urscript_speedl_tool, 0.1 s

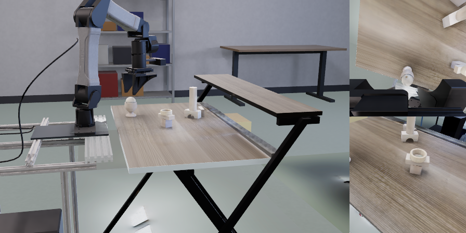R -177 278 1579, 1 100 0, 56 -1 -83, 64. Camera 382, 0 24 97, 100 0 0

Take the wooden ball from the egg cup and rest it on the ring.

speedl(in_tool([-0.008, 0.004, 0.026, -0.02, -0.02, 0.00]), a=5)
rq_move(34)
